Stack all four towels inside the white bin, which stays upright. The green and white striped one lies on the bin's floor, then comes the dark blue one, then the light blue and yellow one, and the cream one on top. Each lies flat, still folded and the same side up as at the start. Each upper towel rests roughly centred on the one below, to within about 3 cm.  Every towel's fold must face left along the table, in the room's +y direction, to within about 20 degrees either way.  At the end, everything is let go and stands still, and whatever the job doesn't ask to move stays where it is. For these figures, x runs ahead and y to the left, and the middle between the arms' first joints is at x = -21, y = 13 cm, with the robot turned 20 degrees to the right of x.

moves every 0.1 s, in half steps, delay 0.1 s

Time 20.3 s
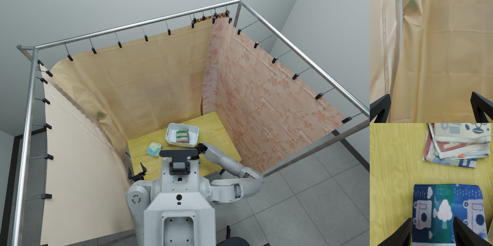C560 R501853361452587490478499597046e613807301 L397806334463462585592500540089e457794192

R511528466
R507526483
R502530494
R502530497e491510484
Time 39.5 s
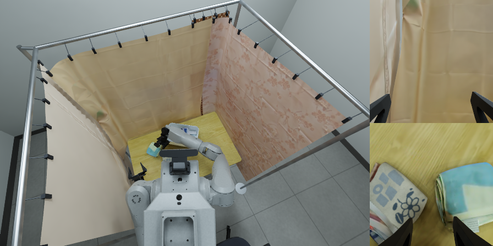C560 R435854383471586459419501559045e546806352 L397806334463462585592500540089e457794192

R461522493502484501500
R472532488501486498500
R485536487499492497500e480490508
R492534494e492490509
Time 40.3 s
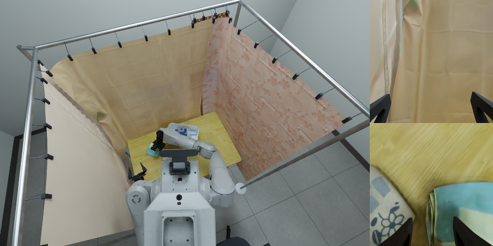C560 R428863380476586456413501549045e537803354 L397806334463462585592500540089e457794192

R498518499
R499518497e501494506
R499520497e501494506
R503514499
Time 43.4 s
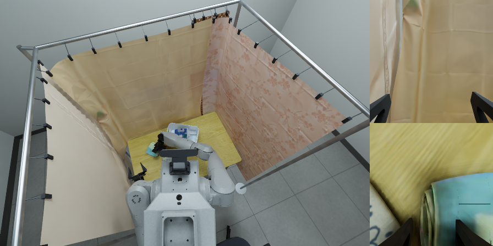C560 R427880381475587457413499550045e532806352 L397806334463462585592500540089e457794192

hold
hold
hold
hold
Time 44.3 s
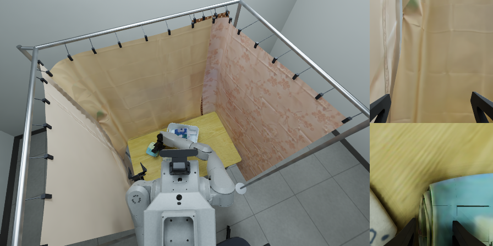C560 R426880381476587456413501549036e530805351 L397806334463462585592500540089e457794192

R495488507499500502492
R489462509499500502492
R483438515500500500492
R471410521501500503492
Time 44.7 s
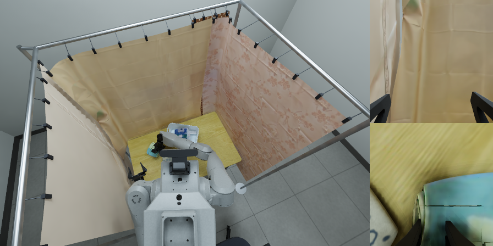C560 R426879380477587456413503549024e530805352 L397806334463462585592500540089e457794192

R458386532503502507492
R458374532503504507495
R465374527502506504495
R482374519499518504506
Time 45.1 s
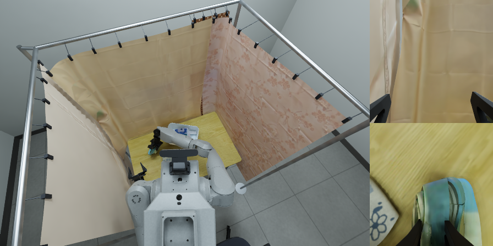C560 R421860384476587456414502551022e530800357 L397806334463462585592500540089e457794192

R494374515498528506500
R508376513498530506500e559470531
R517382517501530503500e558466533
R518378523502530504500
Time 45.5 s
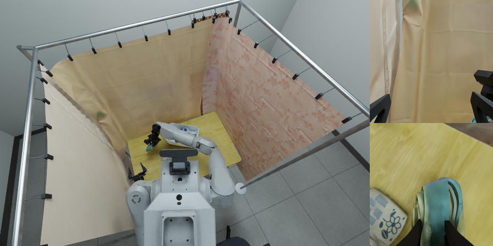C560 R419838385467586460425502566023e535795361 L397806334463462585592500540089e457794192

R511372515501530506500
R504420508499516504500
R499466504
R498490503
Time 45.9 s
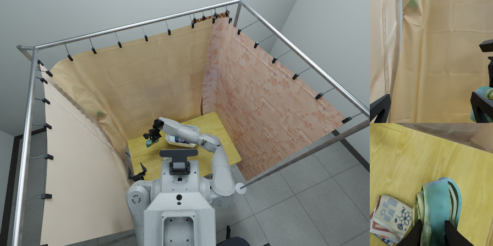C560 R422820387460585466437501577023e543791364 L397806334463462585592500540089e457794192

R499492502
R498490503
R498490503
R499494502
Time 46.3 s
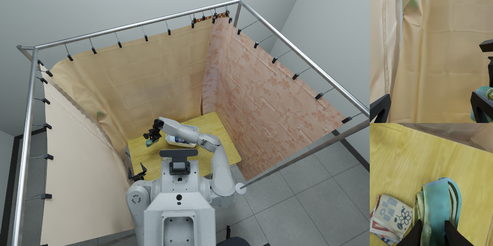C560 R422820387460585466437501577023e543791364 L397806334463462585592500540089e457794192

R499496502
R499496502
hold
hold
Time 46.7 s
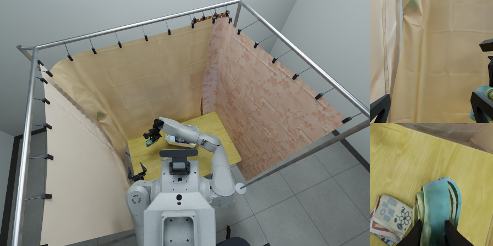C560 R422820387460585466436501577023e543791364 L397806334463462585592500540089e457794192

hold
R528500512500508500500
R556500522501518498500
R561502525501518498500
R567510527501518498500
R569510523499518497500
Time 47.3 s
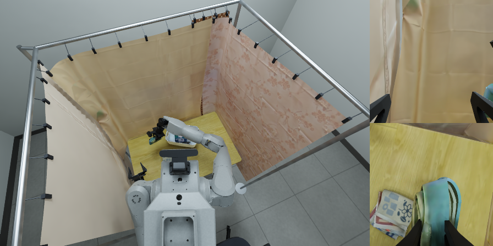C560 R430819391456585471445500583023e551792364 L397806334463462585592500540089e457794192

R573504521499520497500
R549504517501514498500
R551506518500514500500
R557504520500516500500
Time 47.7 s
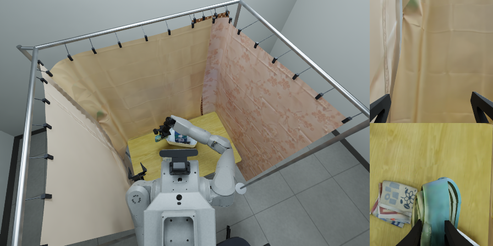C560 R441819396454586477455500589022e562793361 L397806334463462585592500540089e457794192

R568502521499520497500
R554508520499514497500
R552506519501514498500
R556504517501516498500
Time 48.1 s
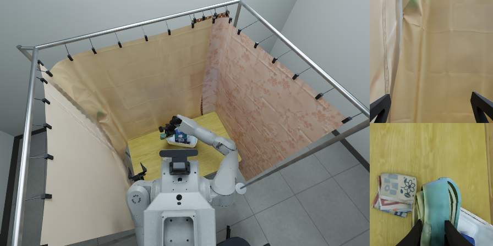C560 R452819401452586482465500594022e571794358 L397806334463462585592500540089e457794192

R568504521498520499500
R552508519499514497500
R548512521499514497500
R552512526501518498500
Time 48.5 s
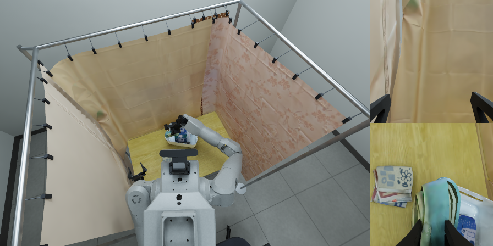C560 R463819405451586488476500597022e579795354 L397806334463462585592500540089e457794192

R564514530500522500500
R550514523499516497500
R537524528499508497500
R529532539498504499500
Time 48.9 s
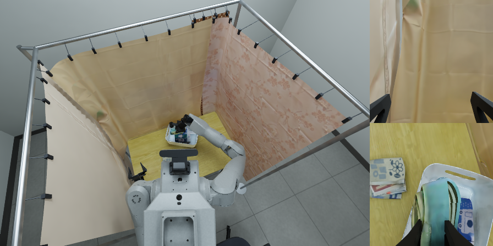C560 R472821411450586494487500599022e585795350 L397806334463462585592500540089e457794192

R533538550498506499500
R531542558
R519544557
R512548560
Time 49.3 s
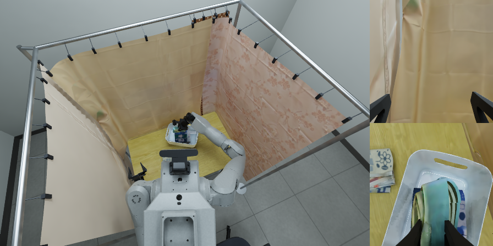C560 R478828420450587495490500599022e584796351 L397806334463462585592500540089e457794192

R502530533
R500526534
R502534543
R506548558
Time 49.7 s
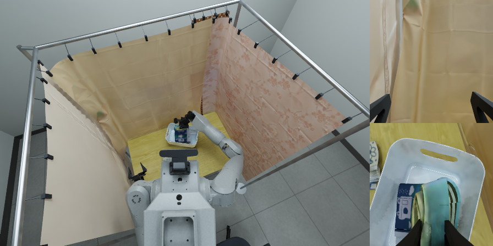C560 R479835429450586494490501599022e580796352 L397806334463462585592500540089e457794192

R503530534
R501528488
R500532451
R506544436
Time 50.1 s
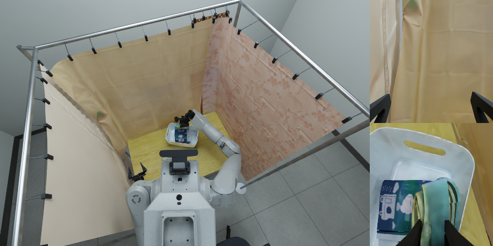C560 R479841434450586496490499600022e577797353 L397806334463462585592500540089e457794192

R512546448
R513530446
R510516436
R511510432e534524455
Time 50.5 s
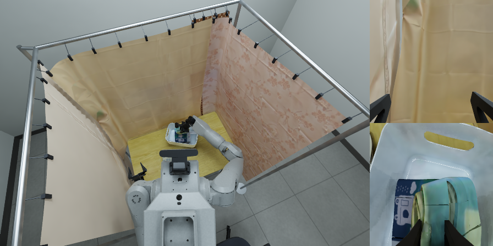C560 R480848422450587495490501600022e582802346 L397806334463462585592500540089e457794192

R511532442e523528453
R510556444
R508560447
R507544461
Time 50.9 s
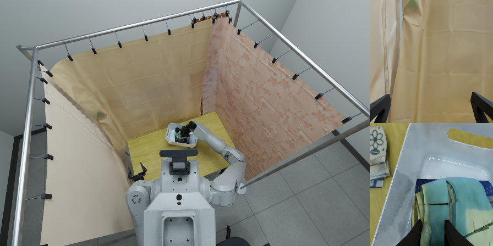C560 R481852412449586495491500600022e586806339 L397806334463462585592500540089e457794192

R503534485
R502530501
R502528508
R499528504
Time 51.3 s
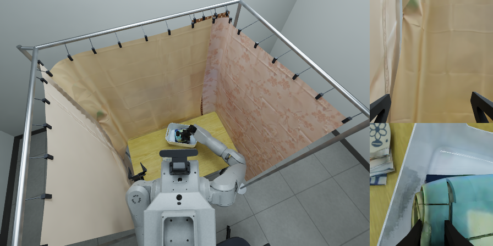C560 R482859409450586494490501600022e587808335 L397806334463462585592500540089e457794192

R499522502
R499518502
R500520500
R499520502
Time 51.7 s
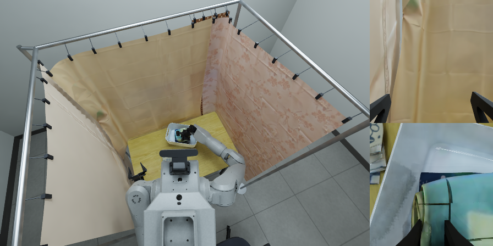C560 R482862410450586495491500600022e586809336 L397806334463462585592500540089e457794192

R499520502
R498516499
R499512497
R501510496
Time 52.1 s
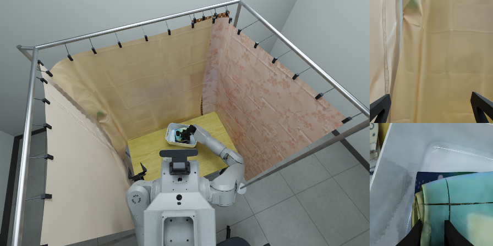C560 R482864411449586495491500600022e584809336 L397806334463462585592500540089e457794192

R502510494
R501508496
R501506496
R502506497
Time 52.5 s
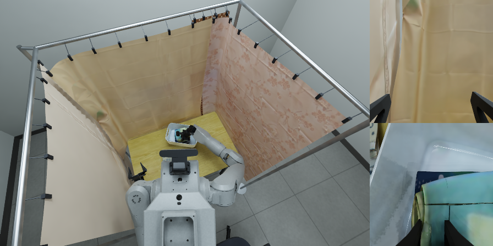C560 R482865411450586495490500600022e584809336 L397806334463462585592500540089e457794192

R501504498
hold
hold
hold
R501502496500500500514
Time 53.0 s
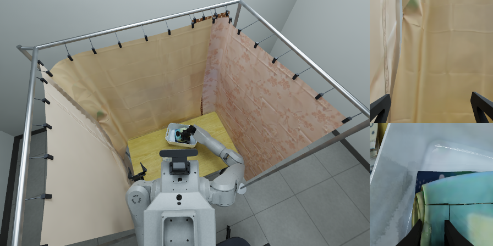C560 R482865411450586495490500600022e584809336 L397806334463462585592500540089e457794192

R502500494500500500508
R501498491500500500513
R500494493500500500508
R501488498500500500505
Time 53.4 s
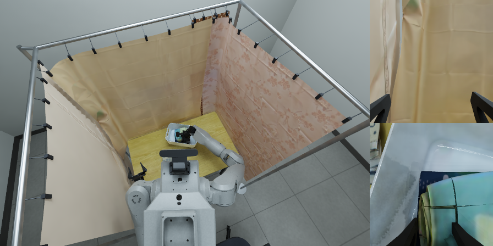C560 R482865410450586495490500600037e584810335 L397806334463462585592500540089e457794192

R501478506
R500472510
R499466512
R499458516
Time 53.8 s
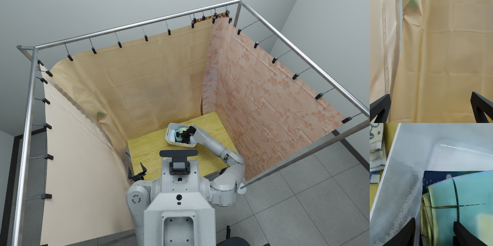C560 R482865409451587494490502600039e585809335 L397806334463462585592500540089e457794192

R499452516
R499440516
R501426516
R512412525
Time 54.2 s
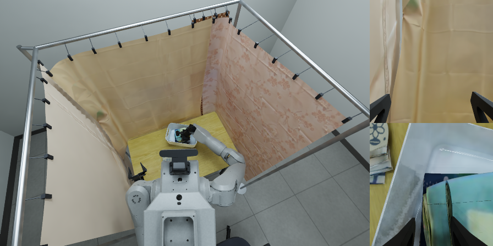C560 R482858409451587493490503599039e586807337 L397806334463462585592500540089e457794192

R522406532
R531408539504500501505
R538410541504500501505
R522440528
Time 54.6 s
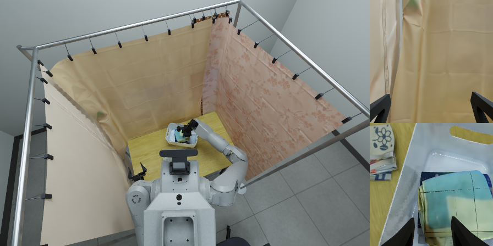C560 R486844414451587493489502599042e590802341 L397806334463462585592500540089e457794192

R509468516
R498484506
R495494497
R497492501
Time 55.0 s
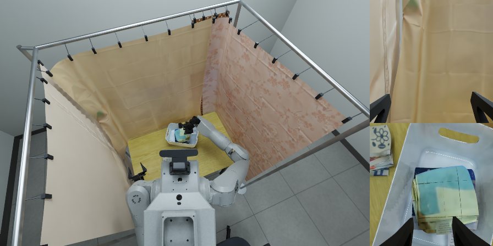C560 R489838417451587495490500600043e592799343 L397806334463462585592500540089e457794192

R499494502
R501496503
R499496502
hold
R485504475501500503500
R472512449499500504500
R472518439498498506500
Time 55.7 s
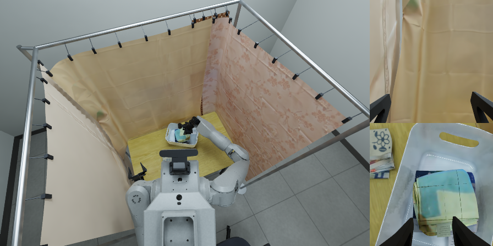C560 R487837415450586496490499600043e592800342 L397806334463462585592500540089e457794192

R471524436497498505500
R471520436498500506500
R467518431
R478516451
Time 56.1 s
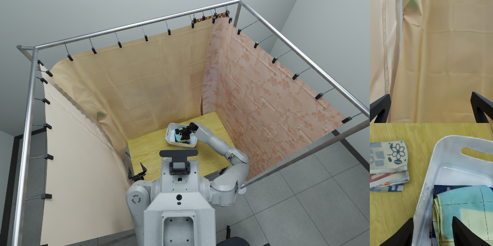C560 R480840402446584495489500599043e592805336 L397806334463462585592500540089e457794192

R479514454498500503500
R472514446499500504500
R465514434500498507500
R474516446
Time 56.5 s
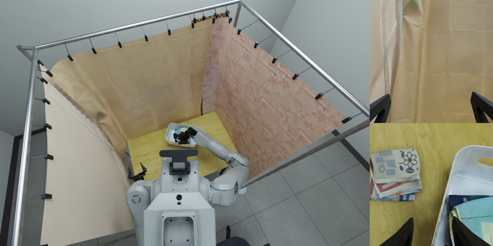C560 R476842393444583495490499599043e592809330 L397806334463462585592500540089e457794192

R476518447498500503504
R472516446499500504504
R464516433498498506500
R474514450
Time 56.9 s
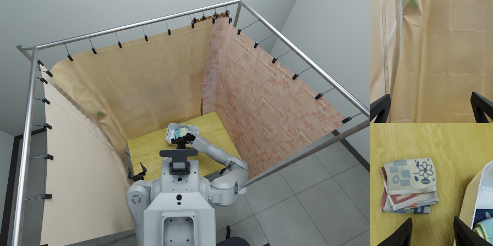C560 R470845382441581494489500599046e591813324 L397806334463462585592500540089e457794192

R475516448498500503500e487526462
R472516446501500506500e485528455
R464514433500500507500
R474516443
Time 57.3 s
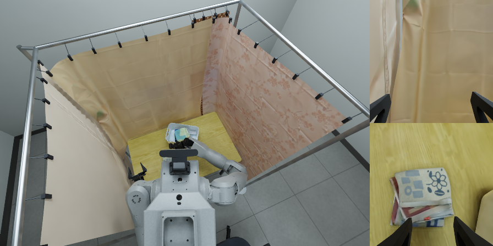C560 R465847372438579494489499599047e589818318 L397806334463462585592500540089e457794192

R475514448498498503500
R472516446
R466514437501500506500
R473512445
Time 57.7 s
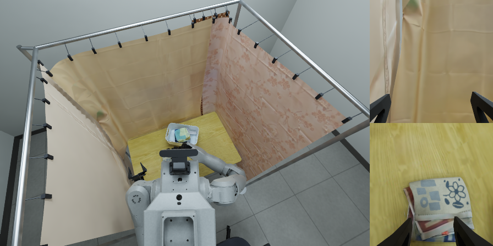C560 R459850362437577493489499599047e587821311 L397806334463462585592500540089e457794192

R476528447498498503500
R478536455499500504500
R476534457e483522451
R483528461e484518460
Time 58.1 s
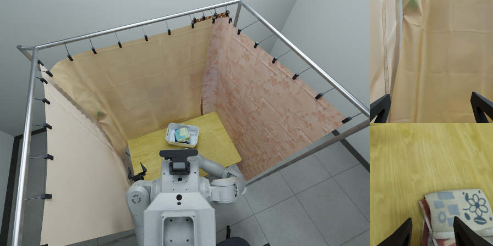C560 R454854352434575493488499599047e585824304 L397806334463462585592500540089e457794192

R490532476
R497534493
R503534507
R502530501
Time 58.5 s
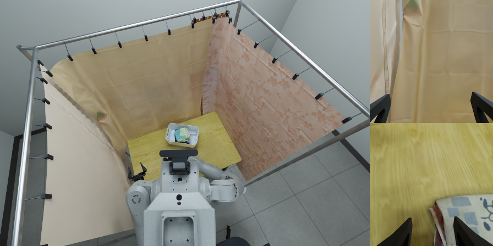C560 R452860348433574491488501599047e583827299 L397806334463462585592500540089e457794192

R502524501
R501520498
R498518499
R499520497
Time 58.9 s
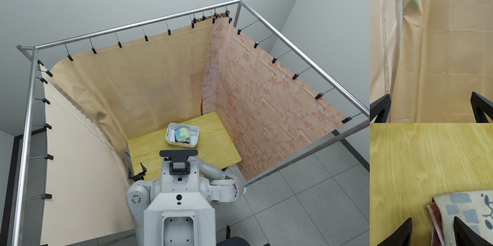C560 R452863348434574492488500599047e582827298 L397806334463462585592500540089e457794192

R499520497
R501516498
R501510498e494504488
R498504499e495504489
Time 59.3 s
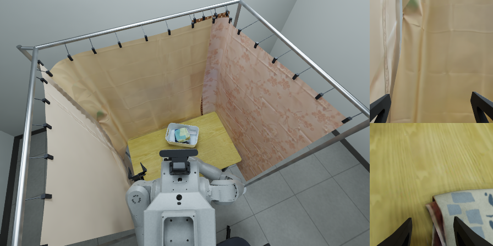C560 R452866348434574492488500599047e582827298 L397806334463462585592500540089e457794192

R499504497
hold
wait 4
R502522504
R504542505
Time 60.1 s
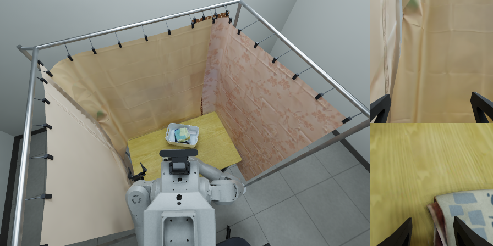C560 R452867348433574492488500599047e581828296 L397806334463462585592500540089e457794192

R505538503
R501530498
R497528498
R497528498
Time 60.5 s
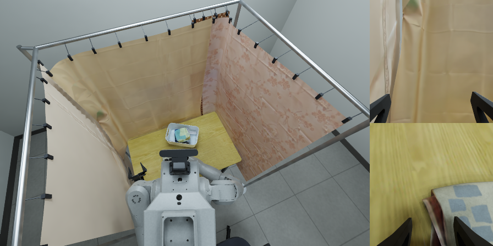C560 R453874349434574492488500599047e581828296 L397806334463462585592500540089e457794192

R501522496
R499518494
R498518496
R498520496
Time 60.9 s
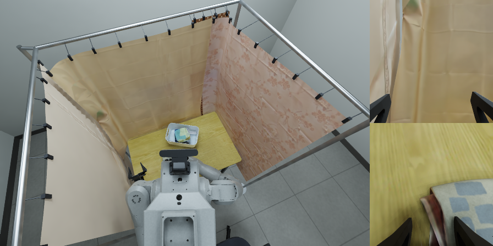C560 R453877350433574492488500599047e580828295 L397806334463462585592500540089e457794192

R501520496
R501522496
R502520494
R503518495
